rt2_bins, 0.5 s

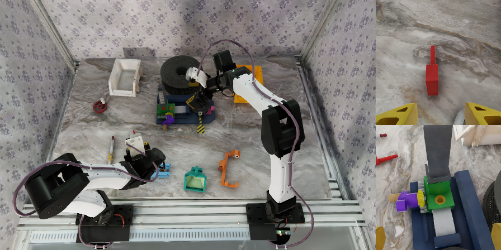R 425 -9 165, 12 80 -59, 99 -15 1, 80. L 253 202 46, 83 24 -50, 28 -96 1, 33. Camera -161 -6 947, 49 1 -87, -1 -100 -1

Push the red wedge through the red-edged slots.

0 128 128 128 128 128 128 35 128 128 128 128 127 128 167
